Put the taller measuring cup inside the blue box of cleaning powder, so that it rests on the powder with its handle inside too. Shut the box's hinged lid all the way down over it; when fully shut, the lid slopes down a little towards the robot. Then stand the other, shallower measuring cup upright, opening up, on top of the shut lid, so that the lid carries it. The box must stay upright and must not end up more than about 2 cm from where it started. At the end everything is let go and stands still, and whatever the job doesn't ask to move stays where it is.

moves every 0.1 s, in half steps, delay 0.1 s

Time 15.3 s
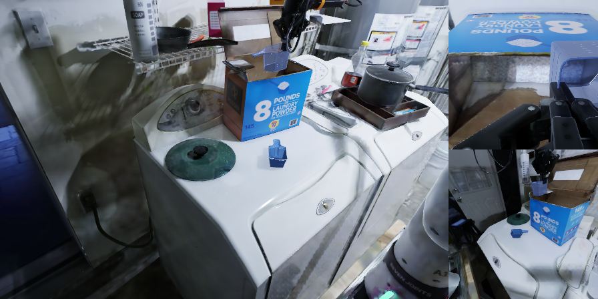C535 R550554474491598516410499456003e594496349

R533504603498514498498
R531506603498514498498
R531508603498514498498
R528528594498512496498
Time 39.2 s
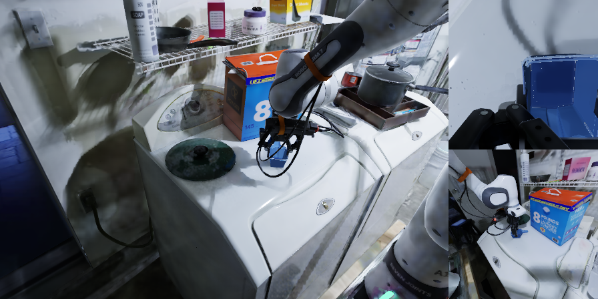C535 R544631425500600500401500513059e593494343

R500498498500500500460
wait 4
R502466498
R502432500
R501394506
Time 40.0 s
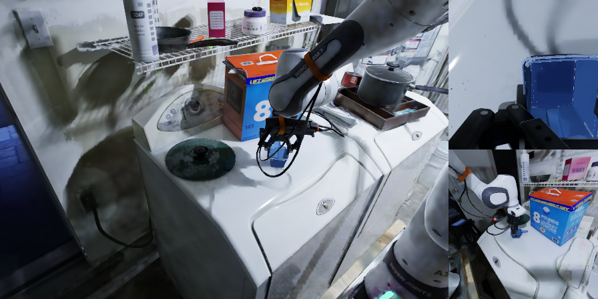C535 R544627424500600498401501513059e596494341

R503368512
R509352525506500501490
R516350537508500501490
R521350550510500501490
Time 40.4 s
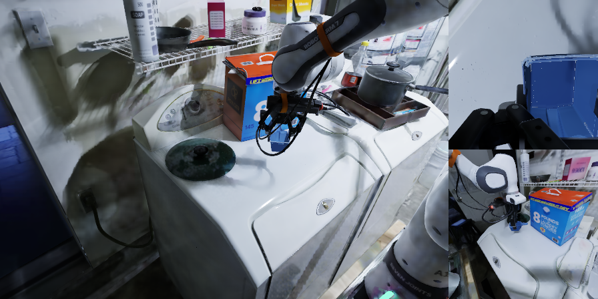C535 R544606427498600499401498513059e602492334

R524354558510500501490
R525356564510500499490
R525358568510500499490
R528362576512500499490
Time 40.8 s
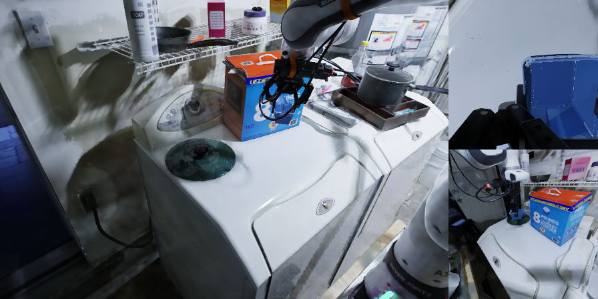C535 R545587432495600501401495513059e607492330

R529364584512500499490
R532374597510500499490
R534384611510500497490
R530414618508502497490
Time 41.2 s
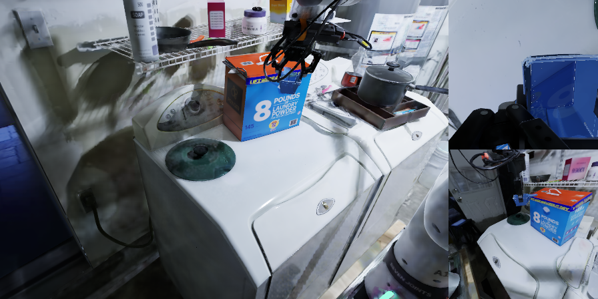C535 R549566442492599506401491512059e607492331

R525442622506502497490
R518464621
R510484597
R510490599
